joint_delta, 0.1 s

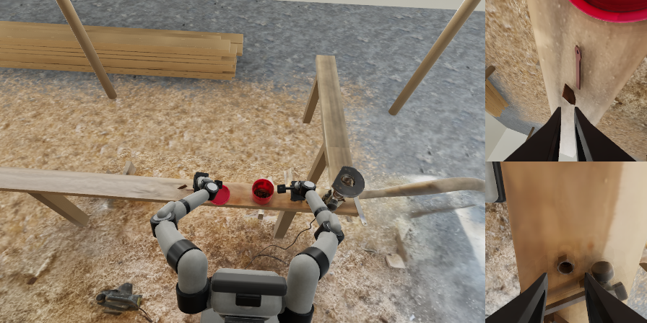R joints -44 28 -51 -55 -22 9 -63, 535 -243 33, 2 6 -100, 100 3 2, 34. L joints -49 31 -69 -76 -34 51 -55, 541 276 89, 28 42 -86, -95 -1 -31, 12. Camera -98 23 1357, 53 2 -85, 6 -100 2

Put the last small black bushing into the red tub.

R515472521537475481508501 L500500500500500500500501
